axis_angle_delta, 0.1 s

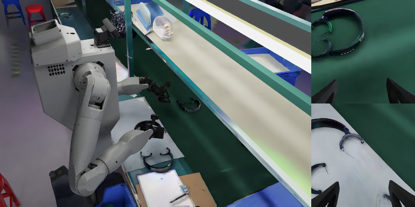R 355 -116 117, 56 54 -64, 76 -64 12, 66. L 566 201 114, 71 -23 -67, -32 -95 -1, 66. Camera -184 -1433 1304, 31 77 -56, 93 -37 0

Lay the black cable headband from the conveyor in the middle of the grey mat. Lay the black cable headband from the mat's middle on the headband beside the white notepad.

right position: -1.6 2.4 -0.3; rotation: -0.32 0.27 0.91 9.4; gripper: 6.1
left position: 4.2 0.7 -0.5; rotation: 0.44 0.73 -0.52 8.7; gripper: 6.0
